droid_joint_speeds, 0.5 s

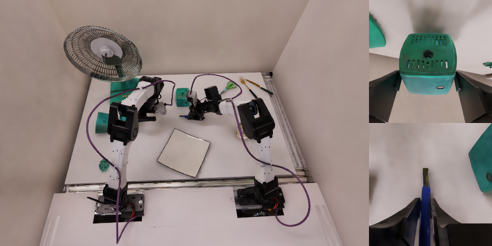R joints 22 127 81 -1 -43 -34, 440 -18 35, 20 83 -52, 96 -26 -4, 13. L joints -19 133 115 -78 -25 57, 420 266 97, 6 43 -90, -97 -18 -15, 77. Camera -210 42 964, 55 -3 -84, -5 -100 0

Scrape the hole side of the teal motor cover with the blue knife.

[0.00, 0.05, -0.02, 0.08, 0.00, 0.00, 1.00, 0.00, -0.01, -0.16, 0.06, 0.00, 0.47, 0.34]
